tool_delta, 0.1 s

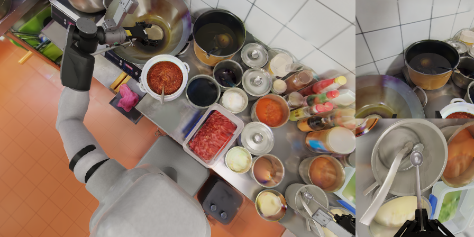R 607 788 -250, 31 93 20, 52 -34 78, 3. L -97 704 459, 72 57 40, 48 1 -88, 70. Camera 1187, 0 99 16, 100 0 0

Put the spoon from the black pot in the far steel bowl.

R511502511503497495497
